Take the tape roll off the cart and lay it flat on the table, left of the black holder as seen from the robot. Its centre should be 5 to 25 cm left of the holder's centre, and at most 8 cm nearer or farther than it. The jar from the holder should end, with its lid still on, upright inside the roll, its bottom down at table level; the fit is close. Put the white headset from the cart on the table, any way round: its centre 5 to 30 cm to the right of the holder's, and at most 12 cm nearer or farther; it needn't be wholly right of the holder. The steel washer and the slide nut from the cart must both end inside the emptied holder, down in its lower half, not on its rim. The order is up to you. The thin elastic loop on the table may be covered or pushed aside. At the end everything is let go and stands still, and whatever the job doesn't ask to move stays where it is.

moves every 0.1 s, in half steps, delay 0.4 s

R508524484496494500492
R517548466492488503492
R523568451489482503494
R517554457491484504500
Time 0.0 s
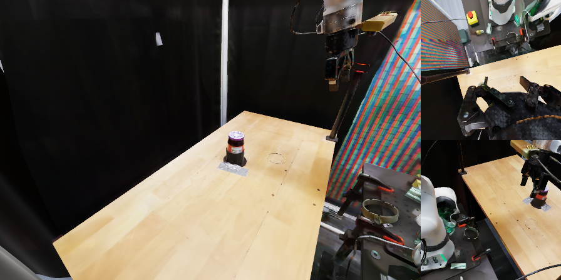C531 R609541395529595492425517436089e674451318

R518552451490482506492
R519554445488480510492
R523562438487478512494
R519546449491484509500
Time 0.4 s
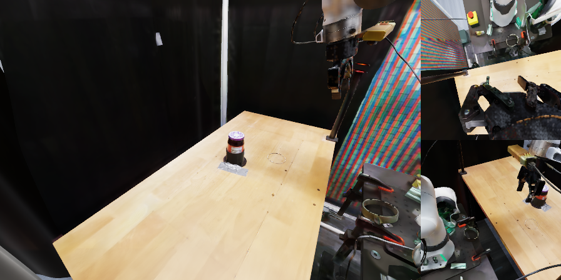C531 R612548392531595490429516432081e674451318

R522548448491482509492
R521552446488482510492
R524562440486478511494
R518548451488484510500
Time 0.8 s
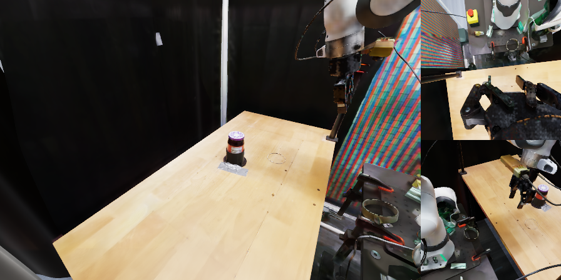C531 R614557385531594488435512425072e676451316

R518550451488484510492
R519554449488482510492
R523562442487478512494
R517546453490484511500
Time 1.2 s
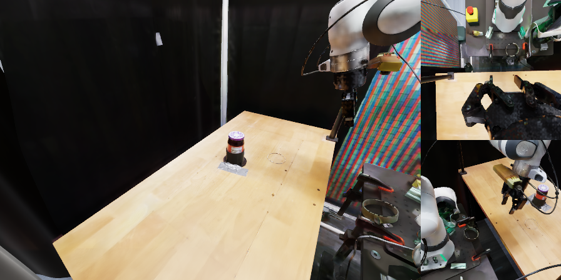C531 R618566378531594485441507419064e677451315

R517548450488484510492
R517552448488482510492
R521562441486480511494
R516548452488484510500
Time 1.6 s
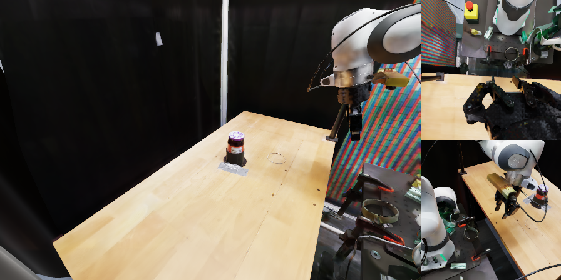C531 R621575372531593482448501414056e678451315

R516552452488484510493
R515558454488484510493
R518570447486482509495
R513556457488486505500
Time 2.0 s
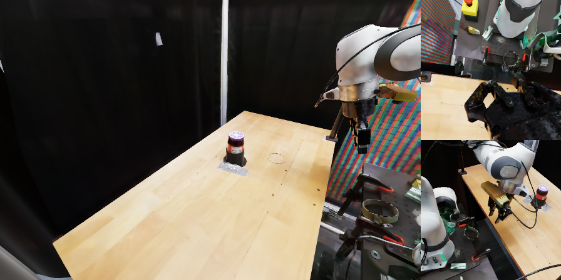C531 R625584365531593480456496410048e678451316

R515560458488488505500
R514566460490488506500
R516572459490488506500
R514560464491492504500
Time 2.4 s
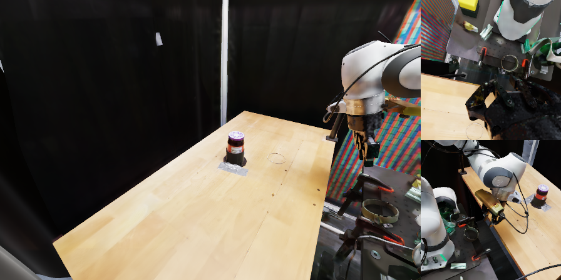C531 R628593359531593478463490408041e677451317

R512554472494494504495
R508548480495498504495
R506544483495498504495
R506540483
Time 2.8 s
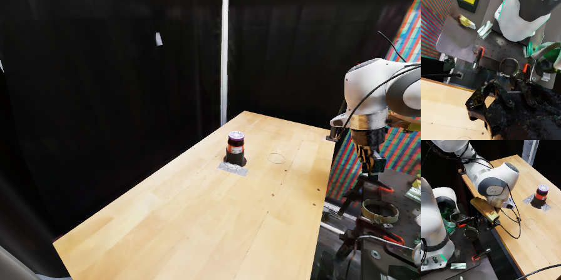C531 R631602353531592477469487406041e673451320

R505534487
R504528488
R501524489
R501522489
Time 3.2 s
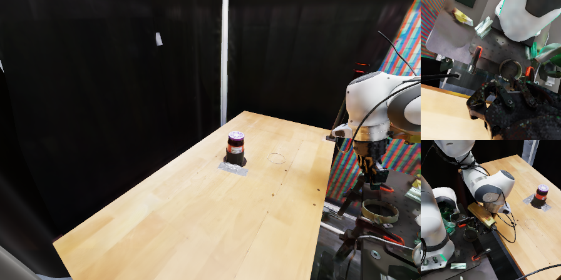C531 R633609351531592476470485406036e668451324

R500520491
R501520489
R499516493
R499510493
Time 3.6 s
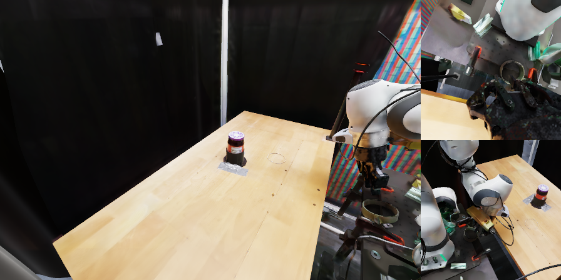C531 R635613350531592476471485406036e664452327

R497506496
R496502495
R495500497
R495500497
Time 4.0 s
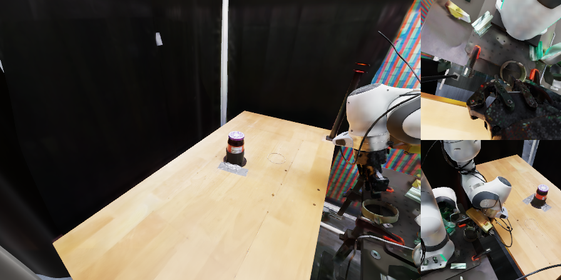C531 R635616349531592475471485406036e662452329

R496500498
hold
hold
hold
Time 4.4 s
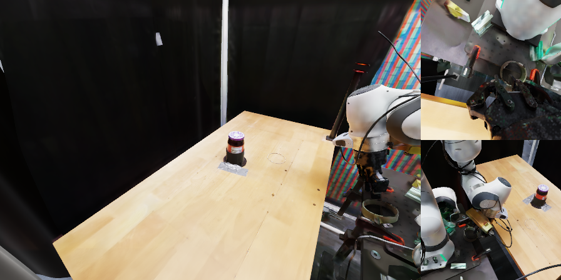C531 R635616349531592475471484406036e661453329

R505514494
R509526491
R513534488
R513536488
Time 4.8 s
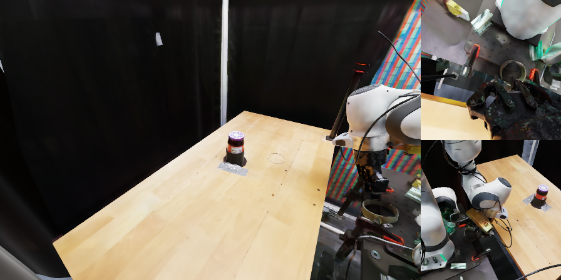C531 R635616348530592475471483406036e661453330

R509528491
R507524495
R505520496
R505520496
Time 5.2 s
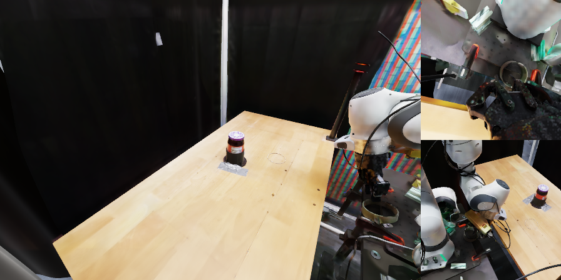C531 R636619347529592475471484406036e659453331

R505520494
R506522492
R504516493
R503512495
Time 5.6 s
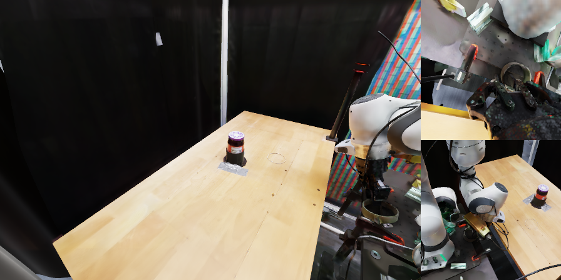C531 R637622346529592475471484406036e655455334

R499506497
R496504498501500498465
R496502498500500500465
R496502498500500500468
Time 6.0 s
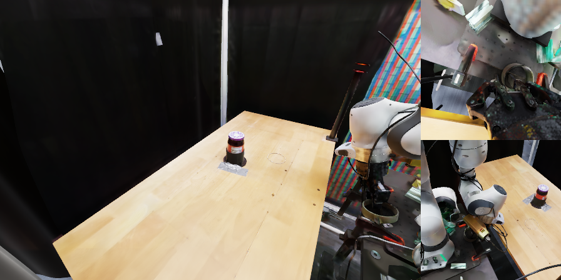C531 R638625346530592475471484406036e652456336

R496502498501500498477
R496502498499500497486
R496500498501500498495
hold
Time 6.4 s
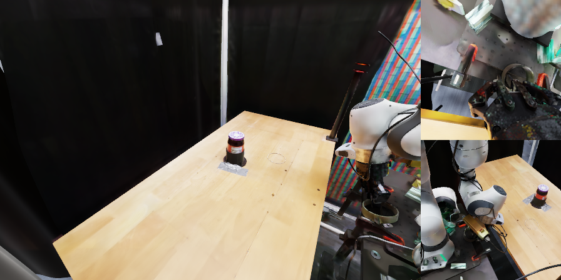C531 R639625346530592475471484406019e651456336

hold
hold
hold
hold
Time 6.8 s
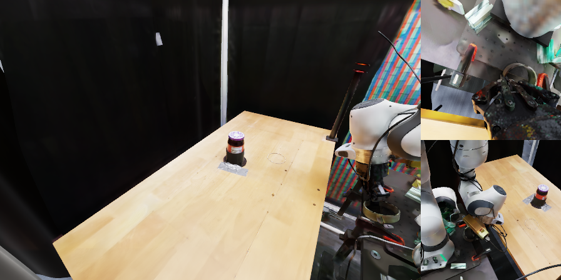C531 R638625345530592475471484406004e651456336

hold
hold
hold
hold
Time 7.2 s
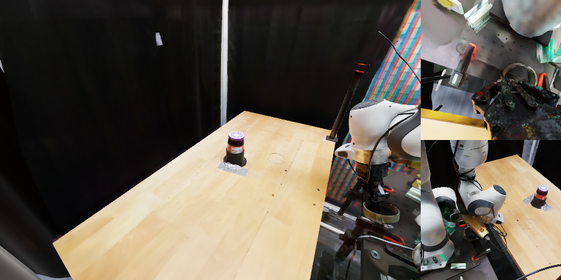C531 R638625345530592475471484406004e651456336

hold
hold
R496462507
R489422512
R469390520
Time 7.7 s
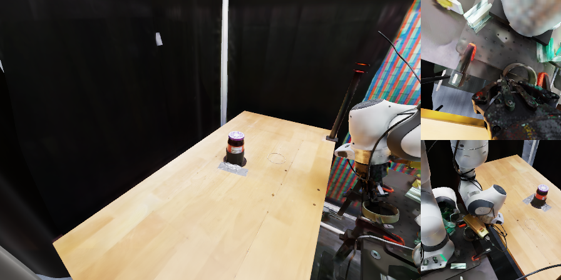C531 R638625345530592475470484406004e651456336

R455366526504502506497
R437386526504502509497
R426412523506504510497
R419440517507504508497
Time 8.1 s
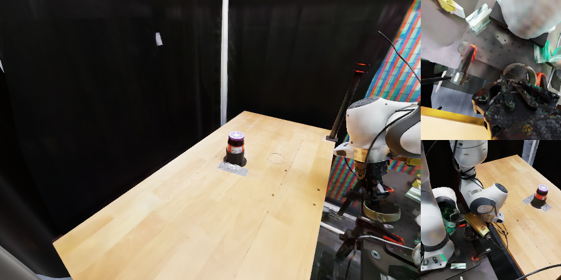C531 R637622346533591474471484406004e654455334

R411466511505504507497
R406482508504504506497
R400494507502506505497
R422500503499506502497
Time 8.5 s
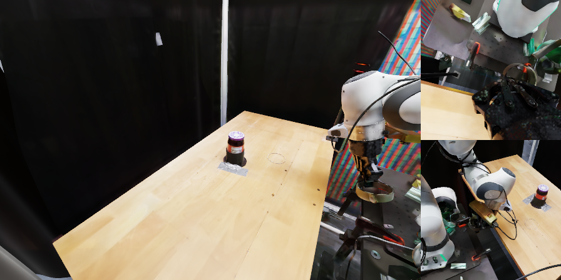C531 R628607351530592476470485406004e667451325

R419504504499506502497
R416506506498506504497
R403504509498506504497
R421504505498506504497
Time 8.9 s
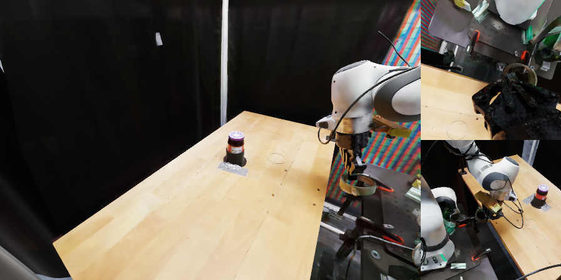C531 R615603354527594481470489405004e665452325

R419506505498506504497
R414506505498506504497
R403504509500508504497
R420504506498506504497
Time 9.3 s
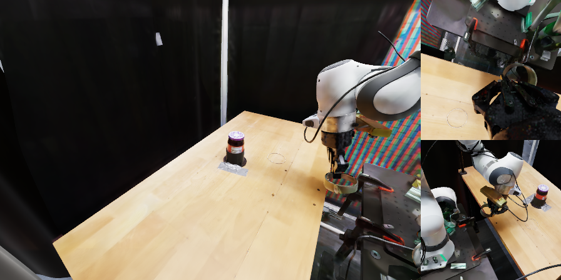C531 R603603356526595483469491405004e658453328

R418504507498506504497
R415504508498506504497
R404502512500506504497
R424502508499506502497
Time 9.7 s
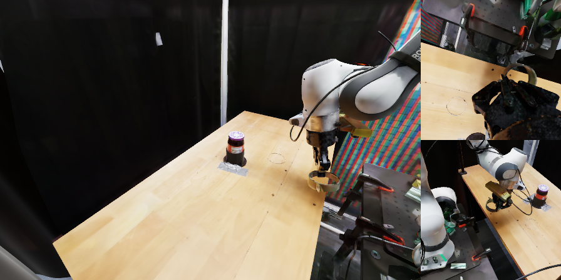C531 R591603358524596484468493406004e652455331

R423504510499506502497
R417504514501506503497
R406502517503504504497
R426502514
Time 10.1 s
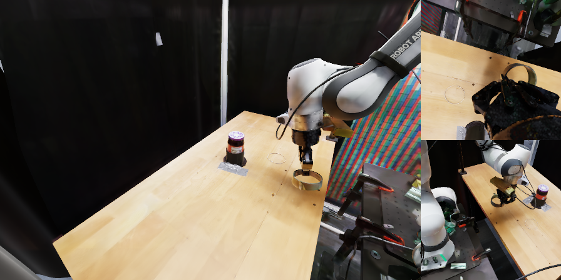C531 R579603359521597486466494406004e645457333

R424504517502502501497
R420504520502504501497
R408504522504504502497
R425504520
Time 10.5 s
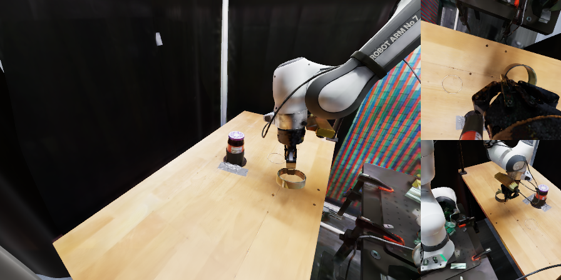C531 R568603361519597487464494407004e639460335

R423504519504502502497
R418504521504502502497
R407504524504504502497
R425504520
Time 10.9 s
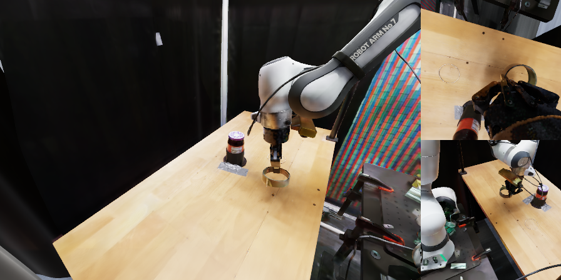C531 R556603363517598488462495408004e634464337

R421508522504502500497
R417512525504502500497
R407512529506502501497
R425512524
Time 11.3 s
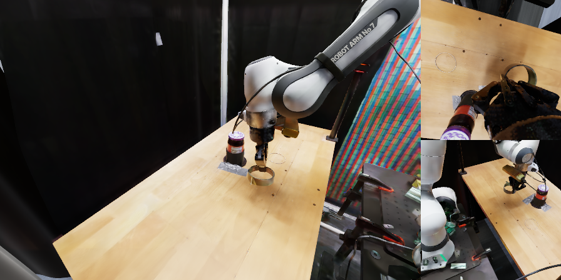C531 R545603364515598490460497408004e628468339

R423522528502502501497
R420530533502502501497
R412536540504502502497
R428530535
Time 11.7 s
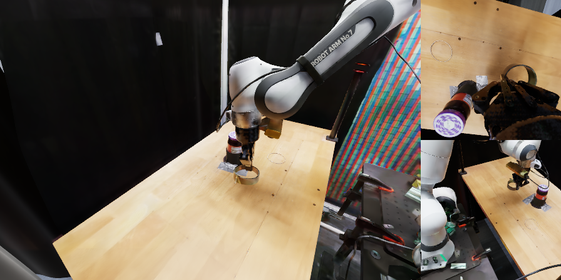C531 R533603366514599492459498409004e621474341

R434542536
R443548536
R447550538
R452550536
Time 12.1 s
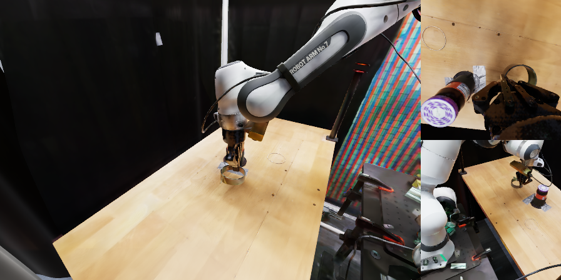C531 R523606369512599493458499409004e615481343

R458542534
R465536529
R473528527
R479522523
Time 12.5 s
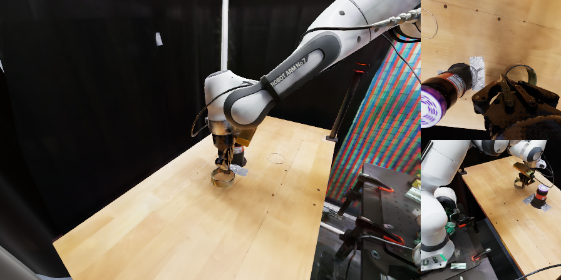C531 R515613372512599493457499410004e609490345

R483520520
R485518520
R485518520
R487518520
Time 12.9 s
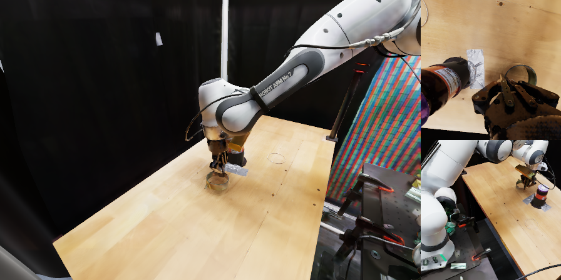C531 R511618374512599493457499410004e605497346

R489512517
R492508516
R494504515503498499531
R497500514503498499531
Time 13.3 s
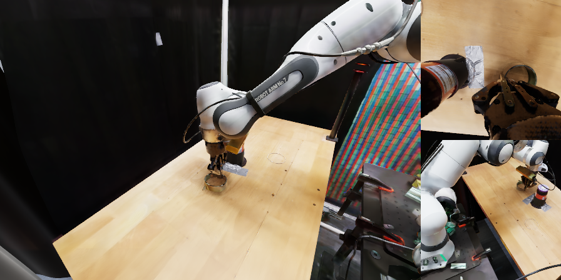C531 R510621375512599493457499410004e604500347

R497500514503498499529
R499500515503498499520
R499500511501498498511
R499502506
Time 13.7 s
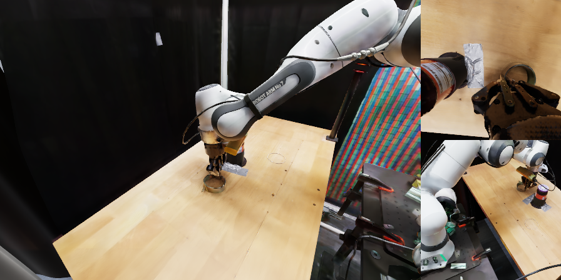C531 R509622376512599493457499410010e603502347

R498502504
hold
hold
hold
